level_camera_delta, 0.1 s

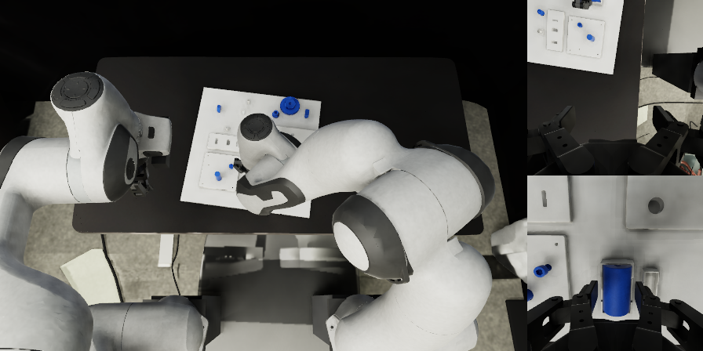R -18 1062 343, 0 100 0, 99 0 -14, 42. L -249 780 266, 1 100 0, 2 0 -100, 85. Camera 1108, 0 95 31, 100 0 0

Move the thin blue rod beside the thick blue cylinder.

R500500500500500500501
